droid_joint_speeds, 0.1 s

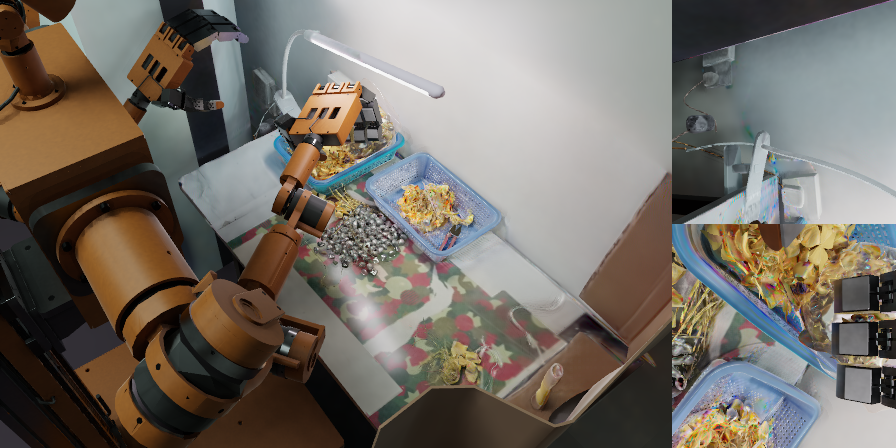R joints 126 -113 -118 -47 18 -6 -38, 542 132 109, 9 -13 -99, -94 30 -13, 55, tips -130 -51 134, -154 -112 133, -133 -141 130, -110 -167 117. L joints -58 -107 -122 102 -158 -72 -25, 406 434 164, 57 2 -82, 54 75 39, 121, tips -132 38 143, -217 178 106, -192 209 104, -161 233 94. Camera -44 -709 1049, 37 53 -76, 82 -58 0

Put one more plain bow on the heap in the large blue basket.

[-0.01, -0.01, 0.06, -0.14, 0.00, 0.14, -0.05, 0.52, 0.000, 0.000, 0.000, 0.000, 0.000, 0.000, 0.000, 0.000, 0.000, 0.000, 0.000, 0.000, 0.00, 0.00, 0.00, 0.00, 0.00, 0.00, 0.00, 0.00, 0.000, 0.000, 0.000, 0.000, 0.000, 0.000, 0.000, 0.000, 0.000, 0.000, 0.000, 0.000]
